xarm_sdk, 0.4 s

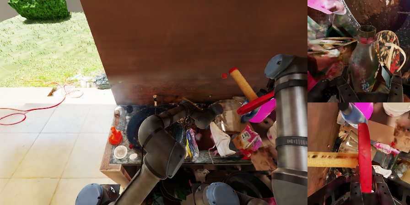R 389 -580 453, 25 -2 -97, -91 -34 -23, 23. L 528 -301 20, 31 31 -90, 65 62 44, 70. Camera -42 -2 911, 66 1 -75, 0 -100 -1
right.set_servo_cartesian([389.4, -580.4, 453.1, -166.7, -6.1, -71.0])
right.set_gripper_position(224)
left.set_servo_cartesian([527.8, -301.0, 20.4, 154.0, -0.5, 134.1])
left.set_gripper_position(680)

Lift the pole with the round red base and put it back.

right.set_gripper_position(0)
left.set_servo_cartesian([529.9, -297.1, 11.6, 153.9, -0.9, 134.2])
left.set_gripper_position(681)
